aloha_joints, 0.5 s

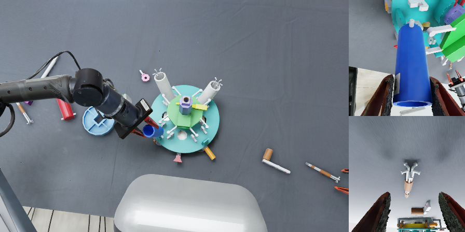R joints 2 90 -75 31 -36 99, 278 -476 51, 20 50 -84, -93 37 0, 47. L joints -34 134 -58 -11 59 -112, 338 108 187, -17 -54 -82, 69 -66 29, 34. Camera 159 23 1027, 26 3 -96, 10 -99 0
[-0.593, 2.339, -1.011, -0.193, 1.025, -1.956, 0.41, 0.029, 1.563, -1.310, 0.546, -0.631, 1.721, 0.57]

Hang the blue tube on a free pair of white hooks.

[-0.587, 2.356, -1.025, -0.187, 1.021, -1.954, 0.25, 0.026, 1.563, -1.312, 0.546, -0.631, 1.721, 0.58]
